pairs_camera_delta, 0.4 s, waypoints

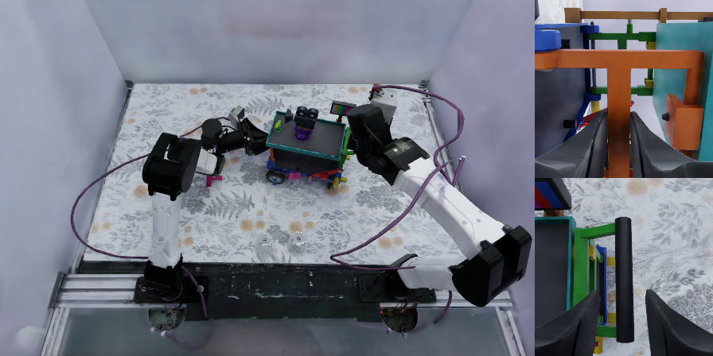R 254 -107 867, 24 -47 85, 96 23 -14, 32. L 18 -117 1017, 95 -28 15, -1 -50 -86, 14. Camera 937, -1 -50 -86

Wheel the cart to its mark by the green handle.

R: position x=+4 y=-2 z=+19 rotation rx=-0.5 ry=-0.1 rz=-1.1 grip=-1 | L: position x=+2 y=+1 z=-1 rotation rx=+0.1 ry=+0.3 rz=+0.7 grip=-14
